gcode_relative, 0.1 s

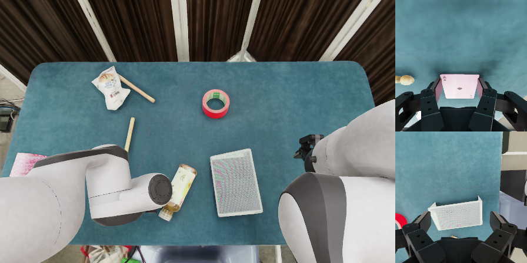R 335 -252 309, 2 -1 -100, -100 2 -2, 85. L 298 247 19, -1 58 -82, -100 -2 0, 52. Camera 236 -26 844, 35 1 -94, 3 -100 0

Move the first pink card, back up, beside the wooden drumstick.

T2 G91 G1 X-0.7 Y-0.1 Z2.3 A-0.2 B0.0 C0.0 S11.7
